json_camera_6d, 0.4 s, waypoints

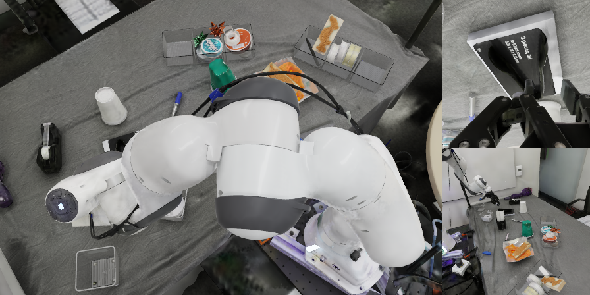R -312 74 1036, -2 -11 99, -100 1 -1, 33. Camera 1055, -1 -45 -89
{"arm": {"position": [-0.312, 0.074, 1.036], "rotation": [0.009, 0.994, 0.106, -1.000, 0.010, -0.014], "gripper": 0.033}}

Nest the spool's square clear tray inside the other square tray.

{"arm": {"position": [-0.158, 0.154, 0.966], "rotation": [-0.120, 0.983, 0.137, -0.992, -0.116, -0.040], "gripper": 0.034}}
